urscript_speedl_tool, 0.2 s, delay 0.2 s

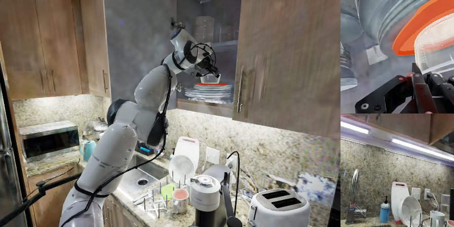R 266 6 1022, 70 55 47, -39 -26 88, 8. Camera 800, 0 22 98, 100 0 0

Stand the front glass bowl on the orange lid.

speedl(in_tool([-0.002, -0.006, -0.014, 0.00, -0.02, 0.00]), a=5)
rq_move(174)
